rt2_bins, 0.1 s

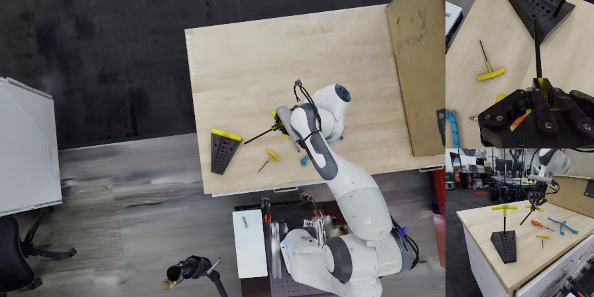R 563 100 153, -15 46 -87, 92 38 4, 12. Camera 416 339 1271, 7 -1 -100, -9 -100 0

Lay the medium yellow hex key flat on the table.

0 136 127 123 137 131 122 255
